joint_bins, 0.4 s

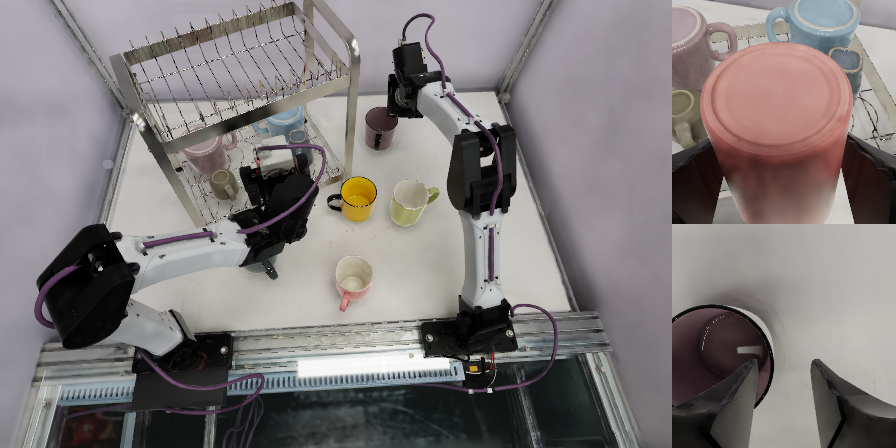R joints 12 130 114 -33 14 12, 570 -225 113, 67 -11 -73, -12 -99 4, 39. L joints -56 85 48 14 -66 -23, 329 94 203, 97 21 -14, 22 -98 2, 76. Camera -155 -4 857, 47 -3 -88, -6 -100 0

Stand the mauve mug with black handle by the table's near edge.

128 131 108 151 128 129 108 135 146 116 204 125 169 159
